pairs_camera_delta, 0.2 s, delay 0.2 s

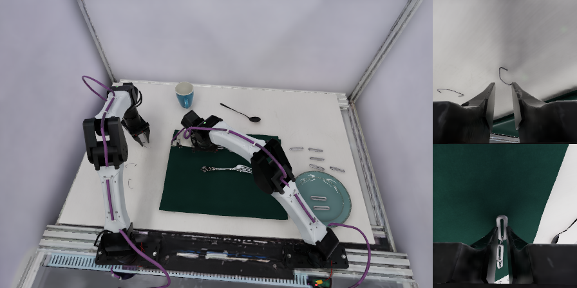R -10 11 1071, -2 19 98, 8 -98 19, 12. L -301 -12 1080, -1 56 83, 77 -52 37, 24. Camera 930, 1 -55 -84

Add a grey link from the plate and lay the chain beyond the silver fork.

R: position x=+0 y=+0 z=+0 grip=+15 | L: grip=-1
